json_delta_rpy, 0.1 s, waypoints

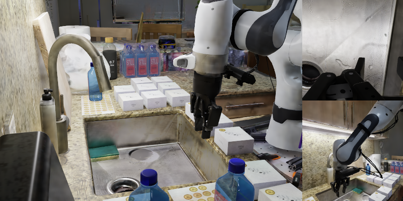R 423 96 102, 4 -2 -100, 14 99 -2, 40. Camera 875 772 459, -39 -87 -32, -91 41 0

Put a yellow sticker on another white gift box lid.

{"arm": {"position": {"x": 44.1, "y": 75.8, "z": -17.4}, "rotation": {"roll": 1.3, "pitch": 1.8, "yaw": -0.7}}}
